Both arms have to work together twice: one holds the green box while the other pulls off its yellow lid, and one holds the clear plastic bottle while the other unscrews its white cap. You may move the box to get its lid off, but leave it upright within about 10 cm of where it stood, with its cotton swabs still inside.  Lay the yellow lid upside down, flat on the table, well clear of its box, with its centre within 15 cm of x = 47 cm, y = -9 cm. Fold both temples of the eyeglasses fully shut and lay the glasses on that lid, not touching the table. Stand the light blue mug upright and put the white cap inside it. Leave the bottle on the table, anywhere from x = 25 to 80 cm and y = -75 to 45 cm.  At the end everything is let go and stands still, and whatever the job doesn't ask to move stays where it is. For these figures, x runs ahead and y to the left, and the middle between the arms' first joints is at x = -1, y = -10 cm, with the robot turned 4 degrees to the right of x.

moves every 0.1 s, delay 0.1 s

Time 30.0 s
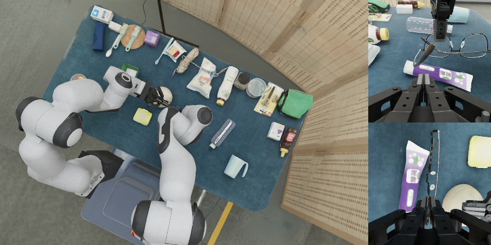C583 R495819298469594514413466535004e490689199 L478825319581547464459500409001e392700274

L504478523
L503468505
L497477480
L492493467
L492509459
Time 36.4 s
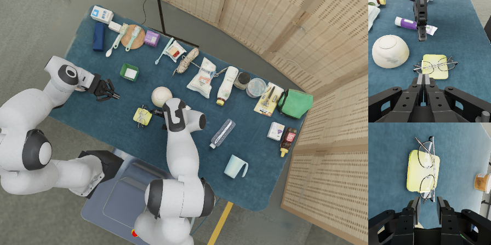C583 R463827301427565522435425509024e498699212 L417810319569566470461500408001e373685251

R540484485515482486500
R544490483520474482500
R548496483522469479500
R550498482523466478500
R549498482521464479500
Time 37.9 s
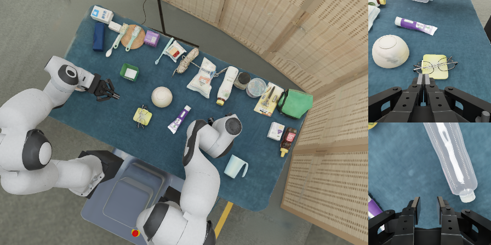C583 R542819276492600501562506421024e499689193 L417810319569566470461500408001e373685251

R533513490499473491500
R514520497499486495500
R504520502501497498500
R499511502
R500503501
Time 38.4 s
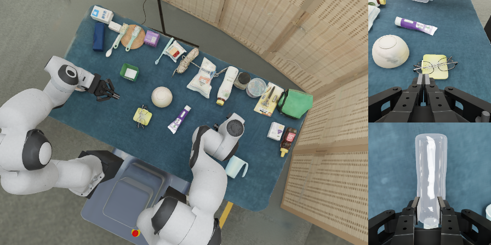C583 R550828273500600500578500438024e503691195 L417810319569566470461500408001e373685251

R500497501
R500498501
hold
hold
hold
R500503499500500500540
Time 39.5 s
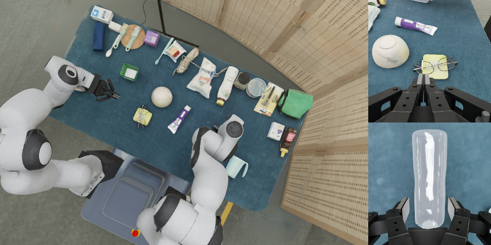C583 R551831272500600499578500438062e505692197 L417810319569566470461500408001e373685251

R501509500501500500510
R501509500
R500511500
R500508500
R501507501
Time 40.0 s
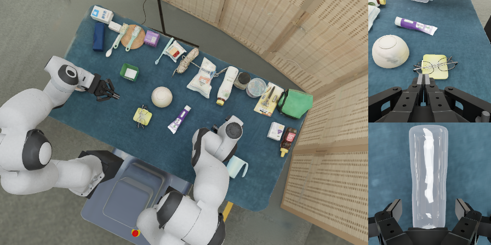C583 R551835272499600500578500438072e507693199 L417810319569566470461500408001e373685251

R501508501
R501511501
R500511501
R500510501
R501509501
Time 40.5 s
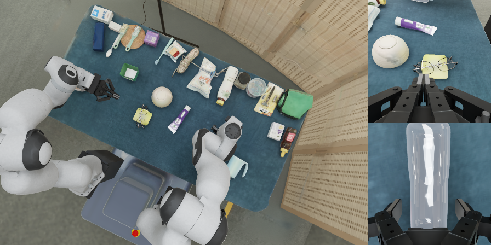C583 R551840272499600500578500438072e509695201 L417810319569566470461500408001e373685251

R501510501
R501511501
R500510501
R501506501
R501502501
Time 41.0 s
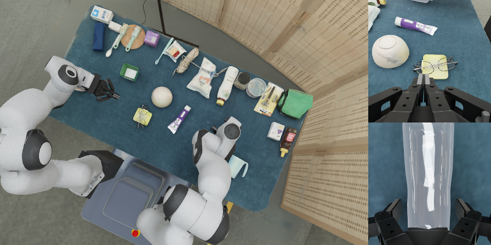C583 R551844271499600500578500438072e511697203 L417810319570566470461500408001e373685251

hold
hold
hold
R500501500500500500460 L500500500500500500540
R500501500500500500460 L500500500500500500540
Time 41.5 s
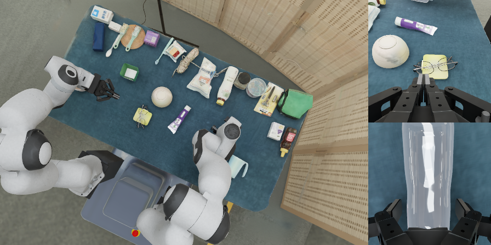C583 R551844272500600500578500438069e511697204 L417810319570566470461500408004e373685251

R500501500500500500460 L500500500500500500540
R500501501500500500460 L500500500500500500537
R500501501500500500460 L511498495500499499528
R500502500500500500460 L523496491499499498520
R500489500500500500460 L537494485499499498511
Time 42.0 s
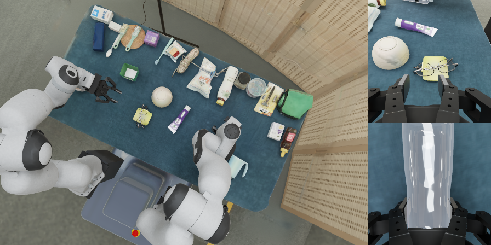C583 R551844272500600500578500438048e510696202 L421809317571564470461500408048e374685250

R500476500500500500460 L541494483500499498500
R499458499 L543493482500498498500
R498450498 L541494482500498497500
R496453498500502501490 L541494483500498497500
R494459499500504502490 L541494483499498497500
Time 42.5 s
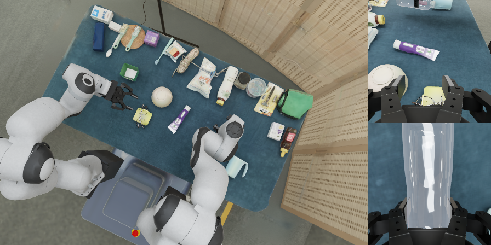C583 R551825272500600500578500437048e503691195 L444805308574560470462500407050e378684244

R483473503501514507490 L542494483
R474482505502524511490 L542493483499498498500
R466493508502531515490 L542494483499498497500
R462498508501535516490 L540494483500498497500
R460500509498535518490 L541495484500499497500
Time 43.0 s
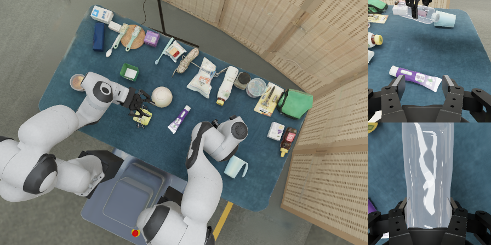C583 R538817275481598507538513408048e498687190 L466802299578555470464500407050e381684241

R460499509496535518490 L542494484499499497500
R461498510495535520490 L542494484499498498500
R461499510493534520490 L541495485499498498500
R469500507494525516490 L533496487
R477499507495518511490 L524498492500499498500
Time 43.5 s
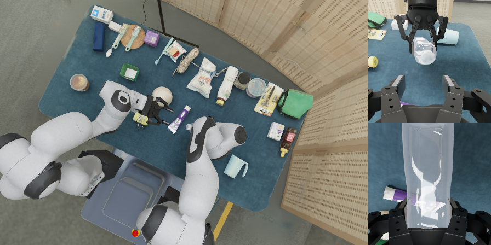C583 R519818279456589515474504404048e497687191 L488798290581551469465499406050e385684241

R488498504498509506490 L510500498
R495499501 L503500499
L499502501
L499501501
hold
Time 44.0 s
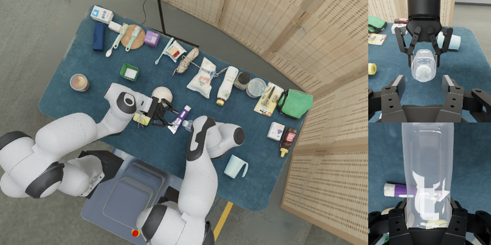C583 R516818280453587517466500406048e497688192 L491798289581550470466500406050e387685242

hold
hold
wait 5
L507507497
L515514495
L519516494
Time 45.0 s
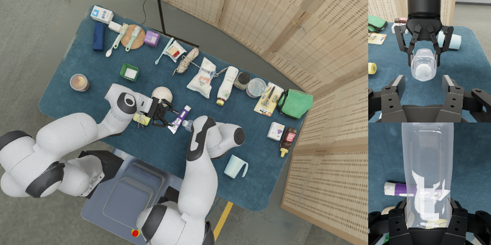C583 R515818280453586517466500406048e497688191 L493801288581550470466500406050e388685243

L517512497
L512507498
L512508497
L512507496
L512506497
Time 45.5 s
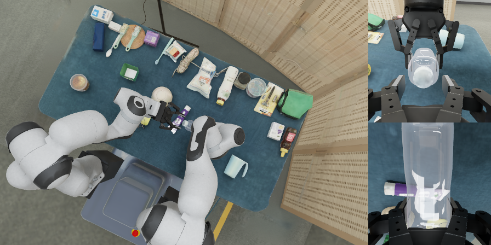C583 R515818280453586517466500406048e497688191 L500806286581550470466500406050e393687249

L506503499
L502501501
hold
hold
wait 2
L501500500500500500460
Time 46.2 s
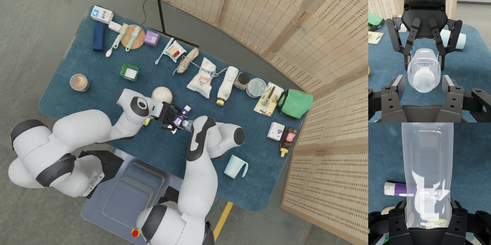C583 R515818280453586517466500406048e497688191 L501806286582550471466500406050e394688250

L501500500500500500460
L501500500500500500460
L501501500500500500462
L501501500500499500471
L501501500500499500472
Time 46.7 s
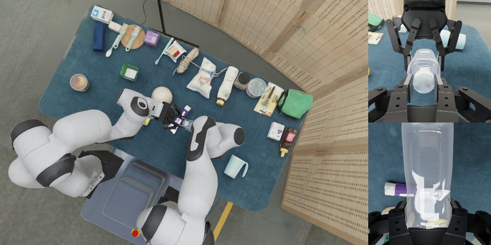C583 R516818280453587517466500406048e497688191 L501806286582550471466500406028e394688250

L500501500481488507472
L500501500462477514472
L500500500459475516490
L500500500475485510490
L500500500473484510490
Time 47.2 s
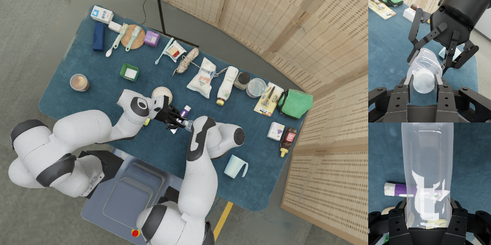C583 R516818280453587517466500406048e497688191 L501807286582550471499451413028e394688250

L499499500463477514490
L499499500476486509490
L499499500475485510490
L499499501463477513490
L499499500475485509490
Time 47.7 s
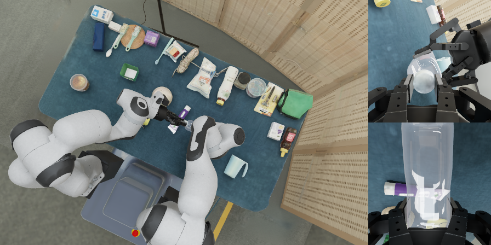C583 R516818280453587517466500406048e497688191 L501806286582550471539415464028e394688250

L499499499474485510490
L499499500463477514490
L499499499475485510490
L500499499474484510490
L500499500463477513490
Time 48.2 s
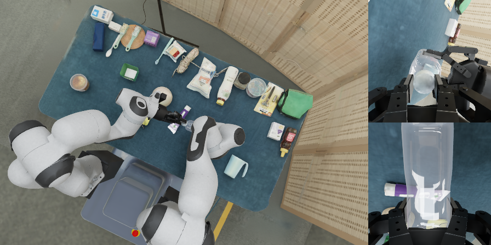C583 R516818280453587517466500406048e497688191 L500806286582550471557421523028e394688250

L500499500476485509490
L499498500475485509490
L496496501480488507490
L493495502495497502490
L495495502
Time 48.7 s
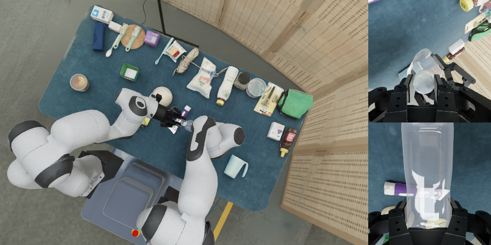C583 R515817280452586517467500406048e497688191 L499805287582550471556445562028e393688249

R503501499 L497498501
R503501499 L500499500
R502501499
hold
hold
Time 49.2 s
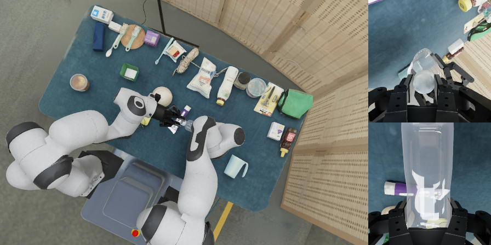C583 R516817280453587517466500406048e497688191 L498805287582550471556445562028e392687248

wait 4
L491494503
L482488506
R507505494499501498490 L483489508492496502490
R514511487498501496490 L491495506484491505490
R508514465493503486490 L506504506473486508490
R496513451490504478490 L514506509464481510490
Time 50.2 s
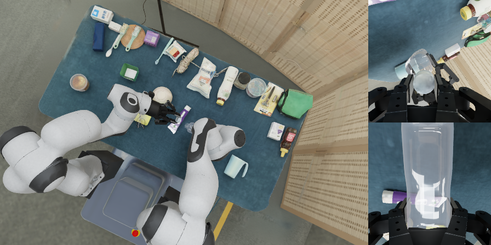C583 R520822273460591514465498407048e494687188 L494801291582548471548467581028e390686247

R485508445490504474490 L515506508470484508490
R486508449491504476490 L511505506479489505490
R496516462493504482490 L504501501490494503490
R497522474495503486490
R499529488498502493490
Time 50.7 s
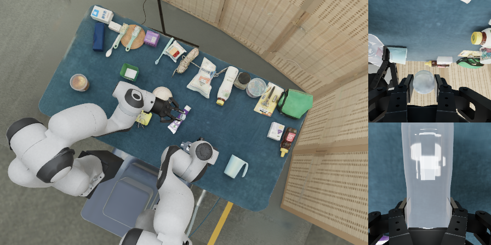C583 R514829250497600501459499409048e484683179 L498803293584545470534500594028e393688252

R501534496499501497490
R502531501
R503525502
R502514502
R501509502
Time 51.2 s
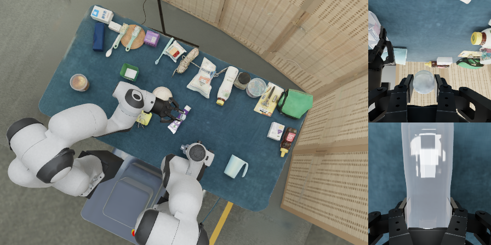C583 R514843248499600500458499409048e493686190 L498803293584546470534500594028e393688252

R501504502
hold
hold
hold
R501500501500500500537
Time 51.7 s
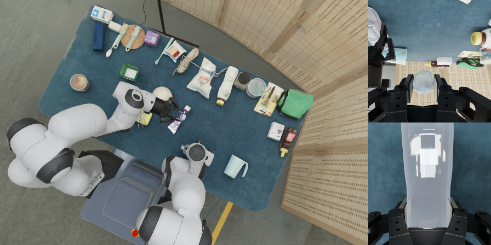C583 R514844249500600500458500409048e495687191 L498803293584546470534500594028e393688252

R500499501500500500537
R500499500500500500537
R500499500500500500529
R500486500500500500521
R500473500500500500512
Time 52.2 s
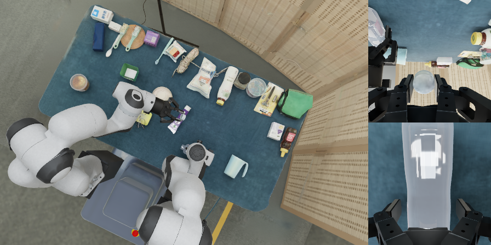C583 R515843249500600500458500409082e492686188 L498803293584546470534500594028e393688252

R499456499
R498452497
R506457496498507501500
R514465494497514502500
R532480493493525503500
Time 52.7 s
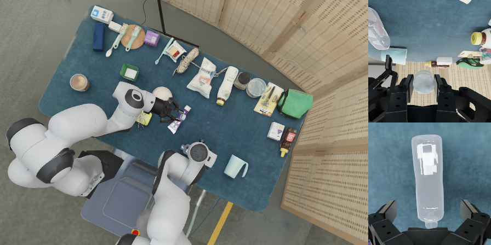C583 R518821248499600498449498414085e480682174 L498803293584546470534500594028e393688252

R542490491491534503500
R552498489488540502500
R554500490487543501500
R554499490485543498500
R554498491484543497500
